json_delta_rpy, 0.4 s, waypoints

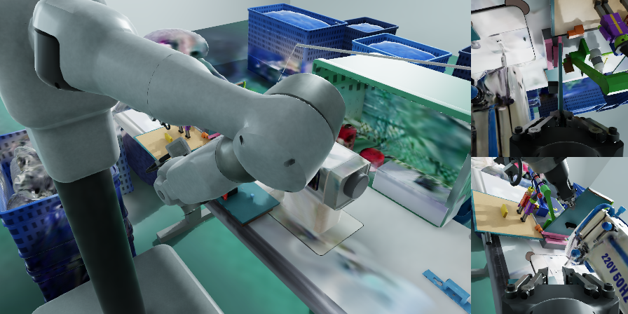R 310 -77 147, 63 65 -43, 76 -38 53, 23. L 454 106 179, 87 11 -48, 1 97 24, 6. Camera -124 -763 711, 50 65 -58, 80 -61 0

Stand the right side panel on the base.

{"right": {"position": {"x": -8.3, "y": 5.3, "z": -3.1}, "rotation": {"roll": 0.4, "pitch": 0.7, "yaw": -0.4}, "grip": 0.27}, "left": {"position": {"x": 3.6, "y": -0.8, "z": 2.4}, "rotation": {"roll": 0.5, "pitch": 0.2, "yaw": 0.2}, "grip": 0.00}}
